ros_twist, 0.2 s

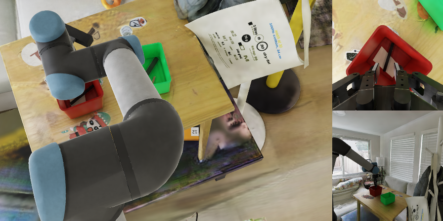R 537 172 645, 8 -4 -100, -66 -75 -2, 28. Camera -111 68 1744, 40 -10 -91, -25 -97 0

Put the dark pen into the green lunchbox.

twist: {linear: {x: -0.003, y: 0.000, z: -0.063}, angular: {x: 0.01, y: 0.00, z: 0.02}}
gripper: {position: 0.028}
